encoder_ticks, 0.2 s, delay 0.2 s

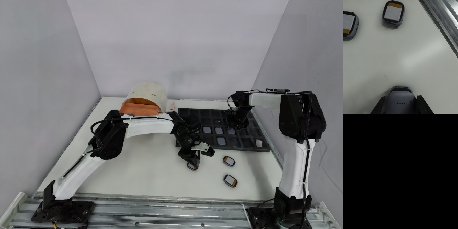R joints 8 120 89 -50 2 8, 431 -346 51, 16 -1 -99, 1 100 -1, 47. L joints -59 142 122 -51 31 53, 211 -113 57, -29 -49 -82, -88 48 3, 40. Camera -174 2 672, 75 1 -66, 2 -100 2
2136,3413,3064,1483,2074,2141,47,1380,3667,3431,1469,2398,2656,40

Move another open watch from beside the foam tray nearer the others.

2170,3265,2884,1525,2043,1983,67,1381,3668,3422,1482,2397,2655,35
